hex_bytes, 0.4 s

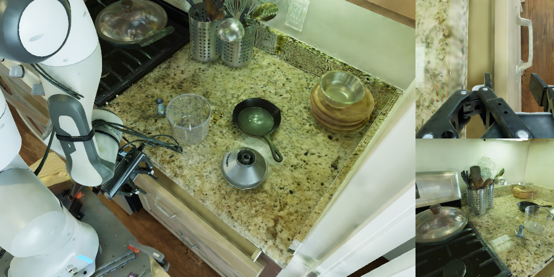R -179 882 435, 54 84 -2, -59 37 -71, 49. Camera 852, 0 83 56, 100 0 0

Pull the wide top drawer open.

7B58A58A17AF7F37E86FA
